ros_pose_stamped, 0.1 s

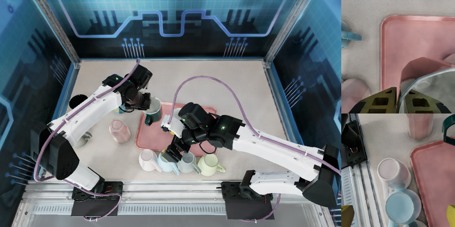R 138 10 196, 6 68 -73, 92 -32 -22, 93. L 315 122 174, 34 -10 -93, -10 -99 7, 7. Camera -115 0 850, 50 1 -87, 0 -100 -1
right_pose: {position: {x: 0.1379, y: 0.0099, z: 0.1958}, orientation: {x: -0.779, y: -0.510, z: -0.225, w: 0.286}}
right_gripper: {position: 0.0926}
left_pose: {position: {x: 0.3145, y: 0.1225, z: 0.1743}, orientation: {x: 0.982, y: -0.046, z: 0.177, w: 0.041}}
left_gripper: {position: 0.0070}

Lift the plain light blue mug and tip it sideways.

right_pose: {position: {x: 0.1286, y: -0.0119, z: 0.1652}, orientation: {x: -0.759, y: -0.600, z: -0.172, w: 0.184}}
right_gripper: {position: 0.0930}
left_pose: {position: {x: 0.3201, y: 0.1316, z: 0.1592}, orientation: {x: 0.982, y: 0.001, z: 0.187, w: 0.010}}
left_gripper: {position: 0.0000}
